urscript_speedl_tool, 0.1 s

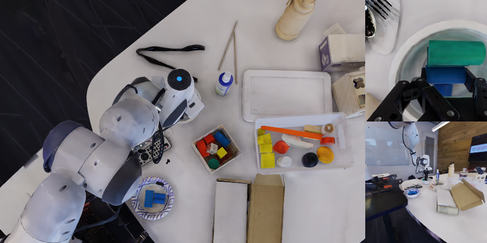R -6 1402 330, 0 100 1, 7 -1 100, 60. Camera 1428, 0 98 19, 100 0 0

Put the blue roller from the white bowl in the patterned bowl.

speedl(in_tool([0.001, 0.002, -0.005, -0.08, 0.01, 0.00]), a=5)
rq_move(199)
